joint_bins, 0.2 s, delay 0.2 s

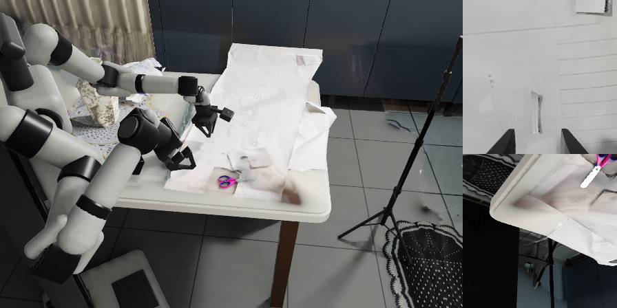R joints 47 77 109 -140 20 -68 -91, 280 -258 319, 56 -1 -83, 2 100 1, 89. L joints -34 15 -41 -90 -20 82 -57, 514 74 53, 11 -13 -99, -77 -64 -1, 23. Camera 23 -939 985, 37 64 -68, 87 -50 0

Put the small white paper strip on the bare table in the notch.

128 128 128 128 128 128 128 253 131 127 130 129 127 128 130 69
